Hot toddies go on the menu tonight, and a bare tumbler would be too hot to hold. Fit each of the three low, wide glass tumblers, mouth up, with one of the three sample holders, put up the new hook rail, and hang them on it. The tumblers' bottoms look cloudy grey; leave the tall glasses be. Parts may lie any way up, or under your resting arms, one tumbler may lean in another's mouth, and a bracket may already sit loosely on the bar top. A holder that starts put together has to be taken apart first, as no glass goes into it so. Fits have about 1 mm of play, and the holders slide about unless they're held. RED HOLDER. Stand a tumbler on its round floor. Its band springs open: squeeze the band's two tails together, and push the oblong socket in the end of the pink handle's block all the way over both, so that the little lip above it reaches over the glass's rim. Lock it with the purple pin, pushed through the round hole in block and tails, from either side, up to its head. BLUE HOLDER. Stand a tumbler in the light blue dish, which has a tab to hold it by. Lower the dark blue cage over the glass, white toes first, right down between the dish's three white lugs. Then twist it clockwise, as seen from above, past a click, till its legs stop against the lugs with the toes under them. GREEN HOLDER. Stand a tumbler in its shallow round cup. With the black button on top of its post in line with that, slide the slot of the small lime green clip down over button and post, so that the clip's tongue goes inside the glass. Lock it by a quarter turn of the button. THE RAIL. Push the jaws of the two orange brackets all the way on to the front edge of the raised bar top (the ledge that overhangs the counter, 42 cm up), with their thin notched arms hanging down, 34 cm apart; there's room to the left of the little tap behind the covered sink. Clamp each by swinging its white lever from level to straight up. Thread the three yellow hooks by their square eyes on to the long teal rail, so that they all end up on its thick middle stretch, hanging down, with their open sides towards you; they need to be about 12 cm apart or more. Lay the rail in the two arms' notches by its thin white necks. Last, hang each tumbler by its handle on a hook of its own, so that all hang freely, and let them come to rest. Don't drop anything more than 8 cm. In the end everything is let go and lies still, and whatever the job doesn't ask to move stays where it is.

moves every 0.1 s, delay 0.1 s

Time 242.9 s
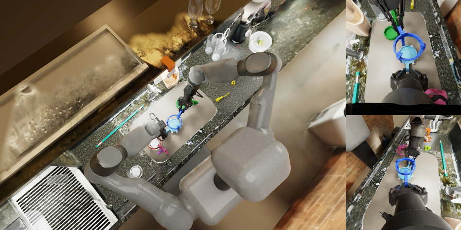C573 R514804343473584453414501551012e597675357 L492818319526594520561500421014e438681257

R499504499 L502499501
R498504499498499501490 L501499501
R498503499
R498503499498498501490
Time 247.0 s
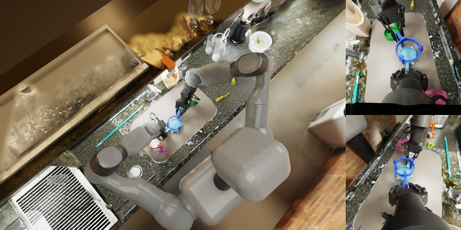C573 R512811342475586455412500547025e590678358 L493818319527594521561500421024e438681257

R503502501
R502501501
hold
hold
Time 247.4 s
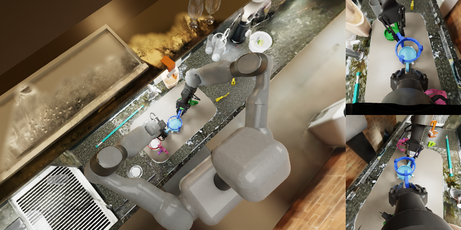C573 R513812342476586455412500547025e590678358 L493818319527594521561500421024e438681257

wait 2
R500500500500500500474
R500500500500500500475
R500500500500500500485
R499500500500500500489
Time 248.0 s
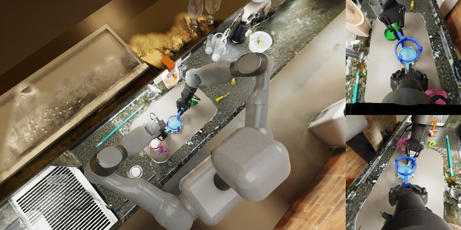C573 R513812342477586455412501547012e590678358 L493818319527594521561500421024e438681257

R500500500500500500489
R499500500500500501489
hold
hold
hold
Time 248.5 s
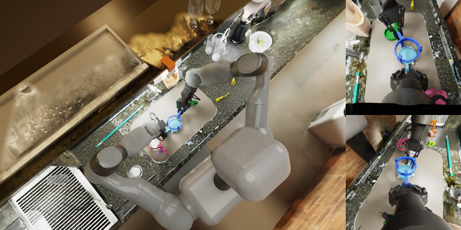C573 R513812342476586455412500547012e591677358 L493818319527594521561500421024e438681257

hold
R500496499
R500492499
R500489500501500499490
R500488501
R499488500
R499489500
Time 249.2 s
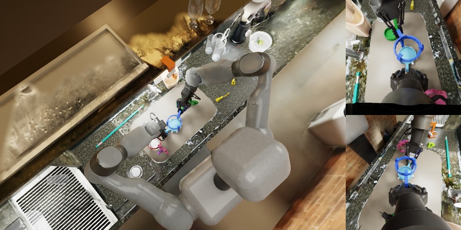C573 R513807342477586455412500547012e592675357 L493818319527594521561500421024e438681257

R500489500
R500488500
R500492500
R500497500
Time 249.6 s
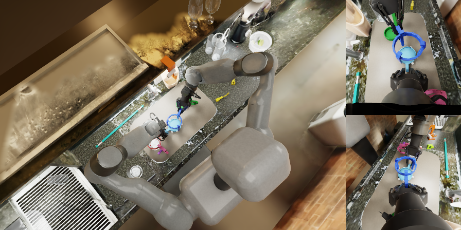C573 R513804342477586456411500546012e593673356 L493818319527594521561500421024e438681257

hold
hold
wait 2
R503497501500501500490 L499495499500500500540
R507494502500502500490 L497489497500500500540
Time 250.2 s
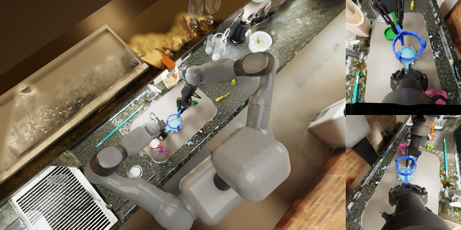C573 R514803342477586456412500547012e594673356 L493817319527594520561500420035e438680256

R509492503500503500490 L495485497500500500540
R509492503 L495486497500500500536
R509492502500502500490 L495486497500500500524
R508492502 L496486496500500500512
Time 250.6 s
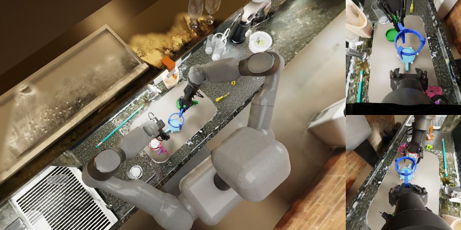C573 R517800343475587456413501550012e599671355 L491811317527594520561500420087e437676252

R507494502500502500490 L496488497
R508496503 L496489496
R510497503500503501490 L495488495500501499500
R511497503500503501490 L495487495
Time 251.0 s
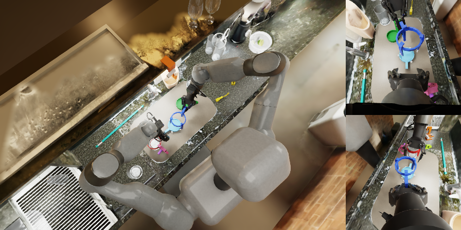C573 R521799344474586457415501552012e603670353 L490807316528594520560499420089e437672249

R512497503500503500490 L494487495500502500500e503486491
R511497504 L495487494e504486491
R511497503501502500490 L495487495501502500500
R511497503501503500490 L496487494
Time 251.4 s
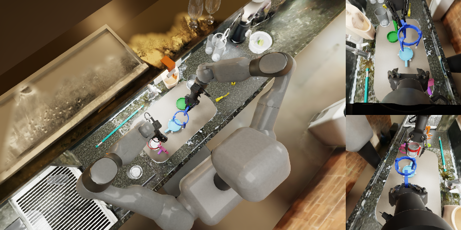C573 R525797345473587458417501555012e609669352 L488801313528594520558500418089e438668244

R511497503 L495487495
R511498504500503501490 L495488495500502499500
R511498503500503501490 L494488494
R511497503500503500490 L493488494501501499500
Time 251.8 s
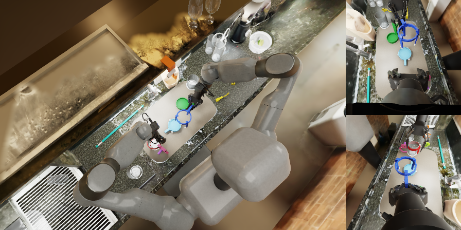C573 R530797346471586459419500559012e615669350 L485797311530594519556499417089e438665239

R511497503 L495487494501502499500
R511497503500502500490 L495488493
R511497503500503500490 L494487494500502500500
R511497504 L494488494
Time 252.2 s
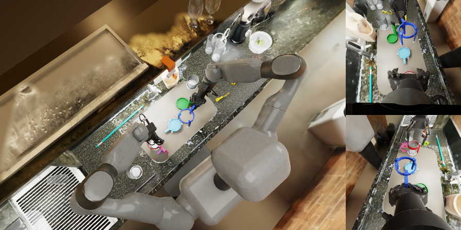C573 R534795347470586460421501562012e620669348 L483792308531593518554499416089e437662233

R511498503500502501490 L495488495501502499500
R507498502e513504496 L497492496
R506498501500502500490 L496495496
R506498502 L495495494500501500500
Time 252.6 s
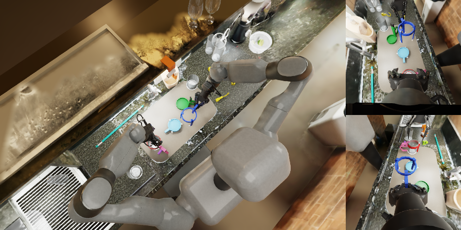C573 R538795348468586461423501564012e625670346 L481788306532593519553499415089e437661228

R508498502501502500490 L495494493
R507498503e515506495 L495494494501502499500e495503487
R506498502e515508496 L496495494e495504488
R504498502500501501490 L497496496
